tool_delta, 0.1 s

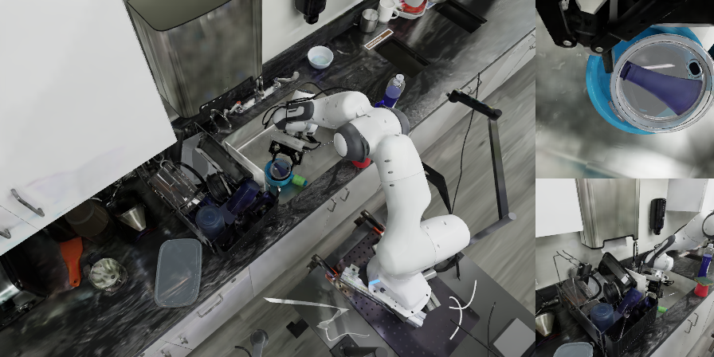R 64 1424 788, -24 84 -49, 89 -2 -46, 84. Camera 1491, 0 89 46, 100 0 0

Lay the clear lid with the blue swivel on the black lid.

R506492506501500499460
